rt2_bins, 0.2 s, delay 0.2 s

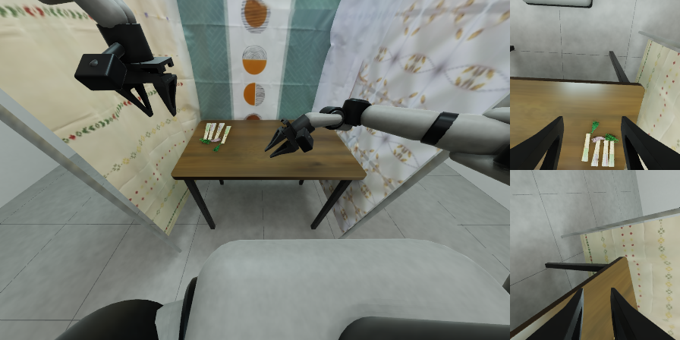R 409 8 259, -21 77 -60, 26 64 72, 23. L 380 265 398, 1 0 -100, -4 100 0, 49. Base. Camera 63 58 533, 70 0 -72, -1 -100 0

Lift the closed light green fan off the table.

0 128 128 128 128 128 128 189 128 128 128 128 128 128 113 136 129 128
